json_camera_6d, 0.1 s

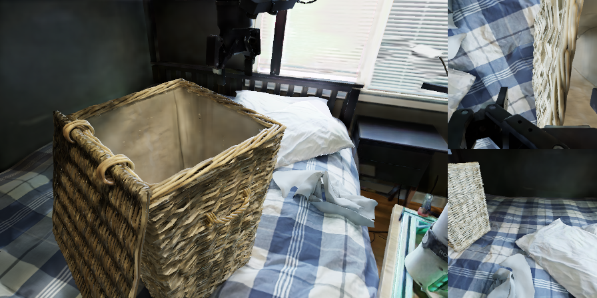R 27 -161 600, 3 85 53, -70 40 -59, 85. Camera 734, 1 -85 -52
{"arm": {"position": [0.027, -0.161, 0.600], "rotation": [0.709, 0.357, -0.608, -0.705, 0.397, -0.589], "gripper": 0.085}}

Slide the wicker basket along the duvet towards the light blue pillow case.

{"arm": {"position": [0.011, -0.166, 0.597], "rotation": [0.696, 0.380, -0.609, -0.717, 0.403, -0.569], "gripper": 0.086}}
